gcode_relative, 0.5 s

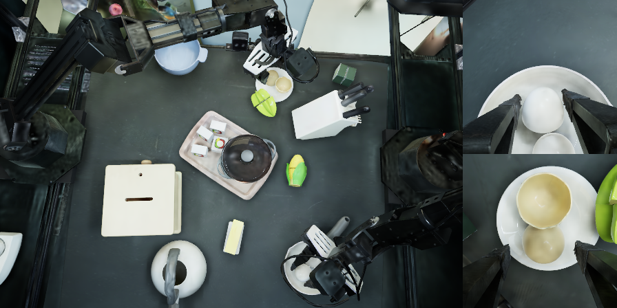R -226 91 33, 16 21 -96, 77 -64 -1, 54. L 267 176 24, 50 -54 -68, -74 -67 -1, 37. Camera 162 7 754, -22 -1 -97, -6 100 0

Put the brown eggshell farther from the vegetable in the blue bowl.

T1 G91 G1 X0.5 Y0.1 Z0.1 A0.1 B0.1 C0.0 S51.7
T2 G91 G1 X-4.2 Y3.8 Z23.9 A-0.8 B-0.6 C-0.4 S43.5
